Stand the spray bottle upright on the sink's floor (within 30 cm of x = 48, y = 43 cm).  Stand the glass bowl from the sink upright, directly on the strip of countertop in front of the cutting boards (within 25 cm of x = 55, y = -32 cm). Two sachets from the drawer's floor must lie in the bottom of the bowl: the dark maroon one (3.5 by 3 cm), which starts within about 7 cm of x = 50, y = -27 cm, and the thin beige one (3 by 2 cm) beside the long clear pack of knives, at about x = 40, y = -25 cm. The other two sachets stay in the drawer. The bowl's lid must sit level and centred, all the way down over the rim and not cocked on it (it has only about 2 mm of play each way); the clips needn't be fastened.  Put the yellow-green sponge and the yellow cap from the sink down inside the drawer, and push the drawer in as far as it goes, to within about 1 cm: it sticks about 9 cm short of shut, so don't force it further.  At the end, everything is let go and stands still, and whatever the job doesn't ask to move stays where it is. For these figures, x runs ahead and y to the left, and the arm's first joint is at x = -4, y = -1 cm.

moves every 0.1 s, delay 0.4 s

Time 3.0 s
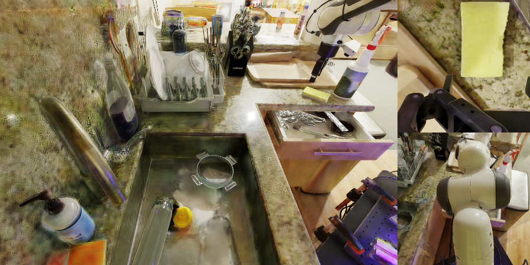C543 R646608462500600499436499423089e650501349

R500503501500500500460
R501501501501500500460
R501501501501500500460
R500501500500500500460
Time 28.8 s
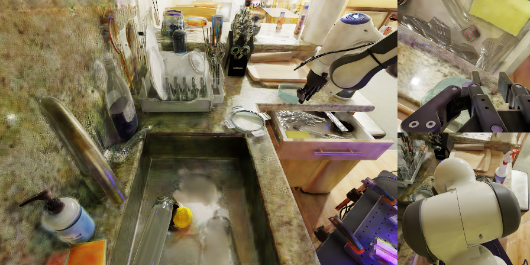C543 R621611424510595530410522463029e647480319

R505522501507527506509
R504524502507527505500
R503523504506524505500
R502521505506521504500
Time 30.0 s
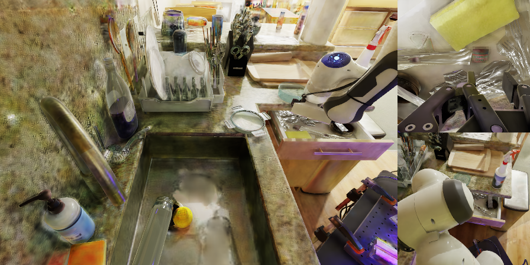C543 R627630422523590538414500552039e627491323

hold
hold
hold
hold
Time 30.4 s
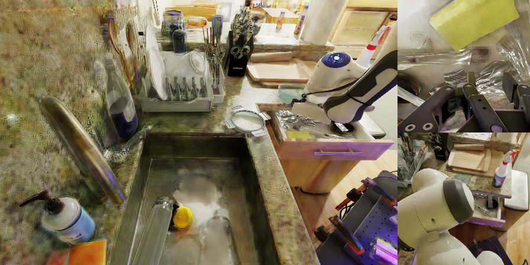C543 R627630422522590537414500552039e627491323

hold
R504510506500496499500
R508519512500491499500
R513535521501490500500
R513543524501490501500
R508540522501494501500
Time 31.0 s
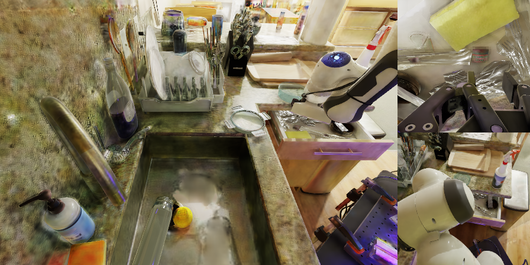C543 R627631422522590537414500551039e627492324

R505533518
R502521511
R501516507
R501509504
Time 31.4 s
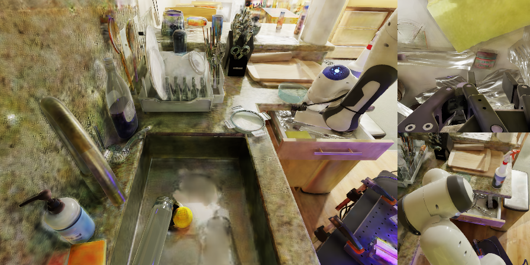C543 R632644430518590540408500539039e625500335

R500506503
R500503501500500500460
R500502501500500500460
R501501501500500500462
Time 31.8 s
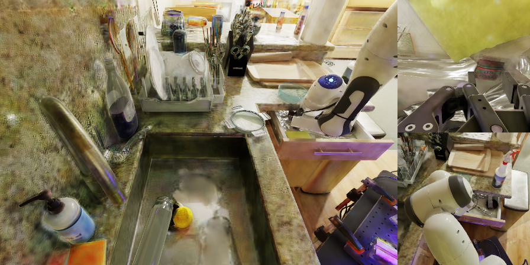C543 R633653434517590540408500539039e624509342

R500501501500500500470
R500501500500500500470
R500501500500500500470
hold
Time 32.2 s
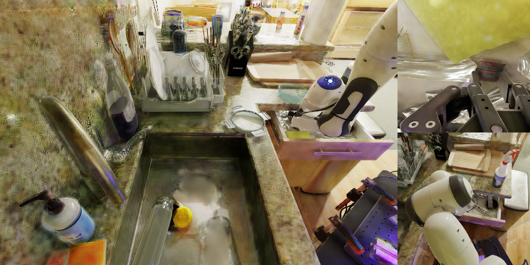C543 R633653434517590540408500539030e624510343

hold
R498490496
R497480492
R494459483
R492447476
R493438478498498500490
R496436483498497500490
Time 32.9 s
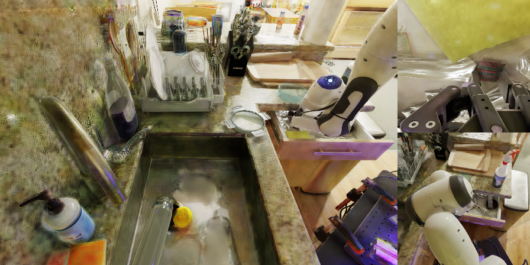C543 R633652434517590540408500539030e625507341

R502437495497496500490
R501440499497496500490
R495454509496496501490
R493465518497496501490
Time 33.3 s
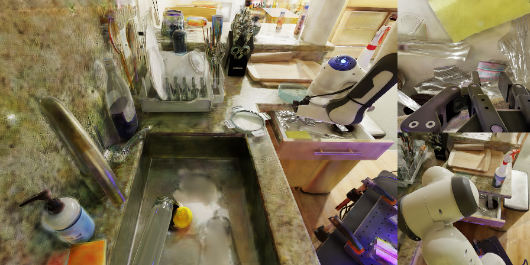C543 R629630427516590540407500537030e631491328

R487482532497496501490
R483489542497496501490
R483499544497496501490
R485503541497497500490
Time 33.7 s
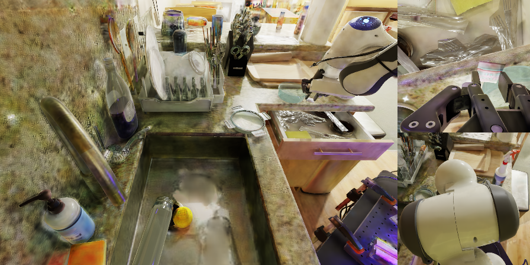C543 R628608429512592537405500531030e646480319

R490512526
R493519517499499500490
R497531507
R499536504
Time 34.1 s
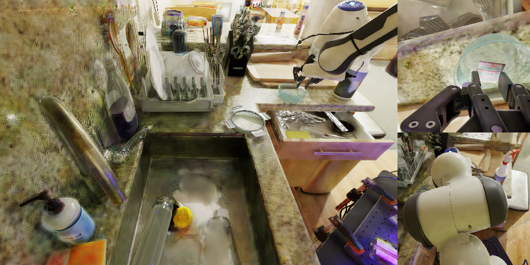C543 R622604445509593535403500526030e642484326

R500528502
R499517501
R500503501500500501514
R500500500500500501511
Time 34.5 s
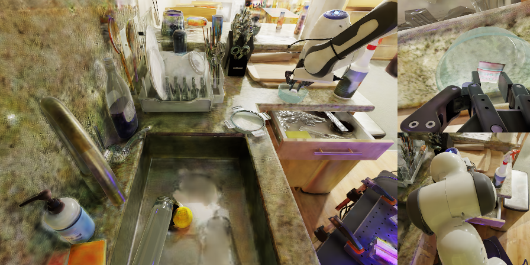C543 R620614451509594533403501525030e638491333

R500499501500500500511
R500499500500500500505
hold
hold
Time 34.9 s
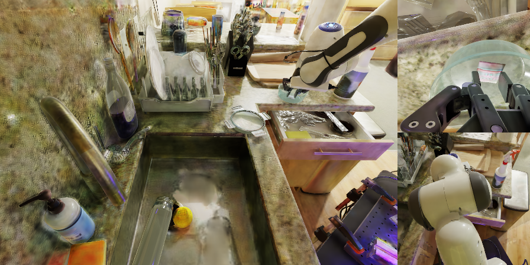C543 R620620451508594533403500525032e636495337

hold
hold
hold
hold
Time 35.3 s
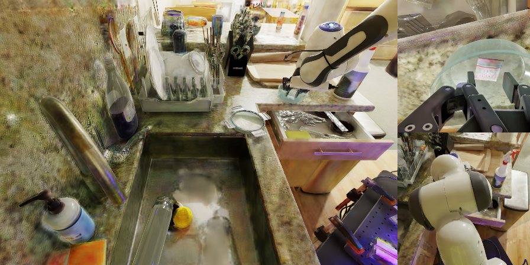C543 R620620451508594533403500525040e636494337

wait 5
R499488498
R498477495
R500466491
R502465490
R508477486498501500500
R513487482497502501500
R525498472496502501500
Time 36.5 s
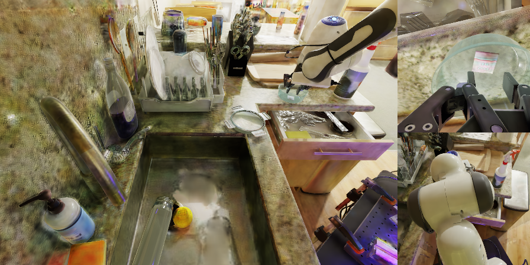C543 R619614450508594533403500524040e638491334

R534502464494503502500
R542505456492504503500
R542504455492504504500
R538512459492504504500
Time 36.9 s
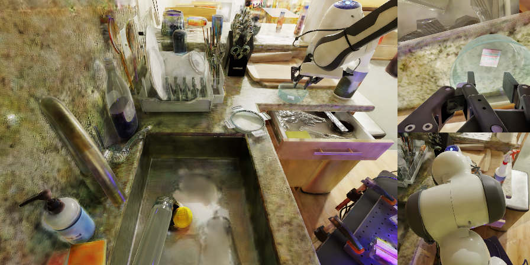C543 R623605443508595530403500526040e644484326

R533520462492504503500
R525532473492504503494
R519539480492504504494
R510545491493504503488
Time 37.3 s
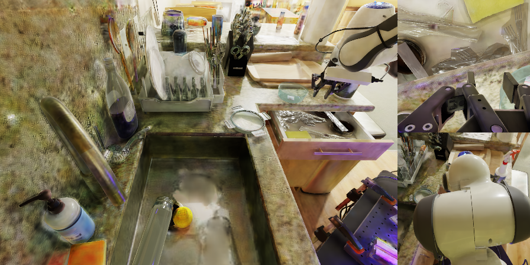C543 R640607426506598519405500532040e653479320

R505547497494503503493
R499534502496502502494
R500522504497502502500
R499508504
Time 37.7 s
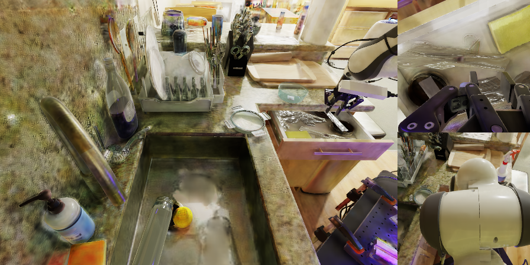C543 R650620414502600506407500538034e655479321

R498503502
R500501502
hold
hold
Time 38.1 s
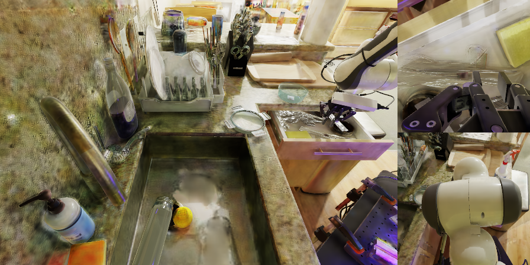C543 R651633413500600500409500541027e650485331

hold
hold
hold
hold
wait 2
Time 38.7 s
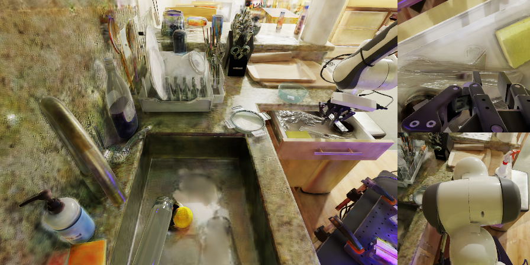C543 R651633413500600499409500541027e650486332

hold
R500510500
R499519500
R499534500
R499539501
R499535501
R500527502
R498515501
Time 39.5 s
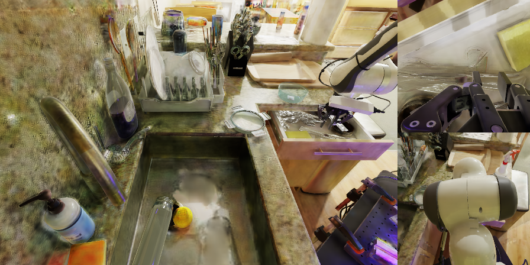C543 R651639413500600499409500541027e649488335

R499511501
R500507501
R500505501
R500503500
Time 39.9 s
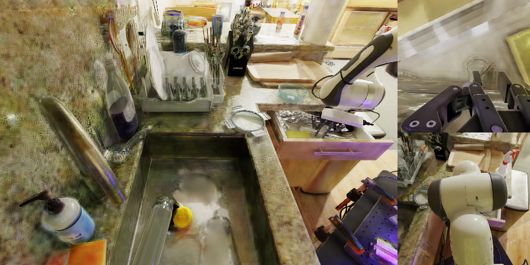C543 R650652413500600499409500541027e646496344

R500502500
hold
hold
R500501500500500500472
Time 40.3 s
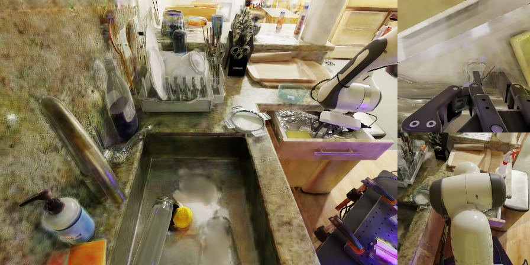C543 R650655413500600499409500541027e646498346

R500501500500500500472
R500501499500500500474
R501501499500500500483
R501501499500500500483
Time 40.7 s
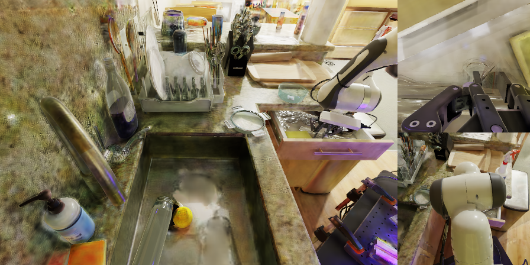C543 R650655413500600500409500541026e646498346

R501501499500500500483
R501501499
R501501499
R501501499
R501501499
R501501499
R501501499
R501501499
R501501499
R501501499
R500496495
R498491491
R497474491
R497459496
R499442497500497499490
R501434497500495499490
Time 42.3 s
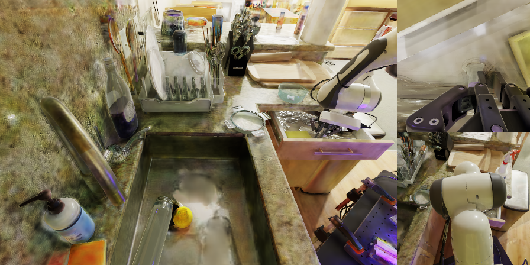C543 R650655413499600500409500541017e646497345

R501430496501494499490
R500431497501493499490
R497444503501494499490
R492455510500494499490
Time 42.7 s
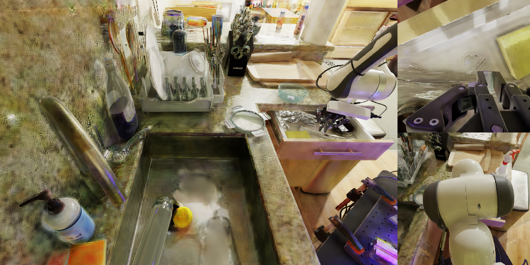C543 R649638412500600501407499538017e649487334

R485472525500494499490
R480480534501494499490
R471492547501494499490
R465498554500493499490
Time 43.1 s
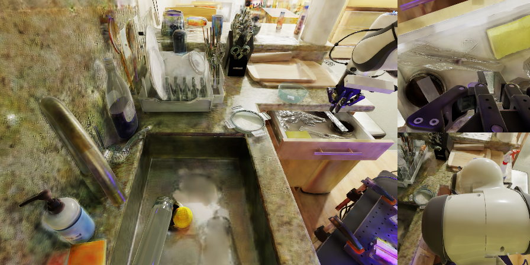C543 R648612413500600503404499529017e657477318

R463500559500493500490
R465499559500493500490
R471498550501494500490
R474499543500495500490
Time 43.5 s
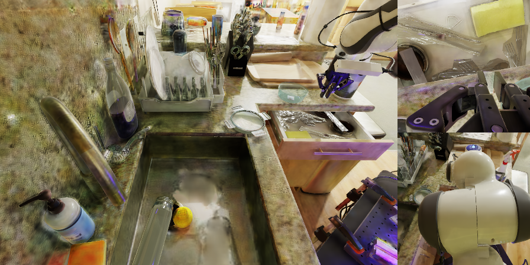C543 R638605429501600505402500519017e653480323

R482508528
R490515519500498500490
R496528508
R497535503
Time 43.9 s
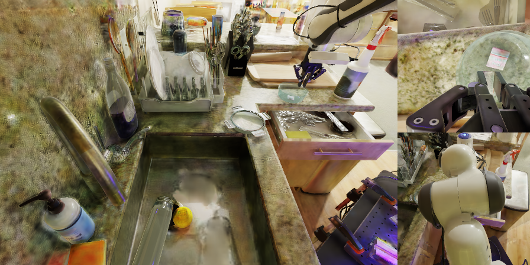C543 R624606451501600507400500510017e643492338

R500528501
R501517501
R499502500500500500514
R499498500500500500511
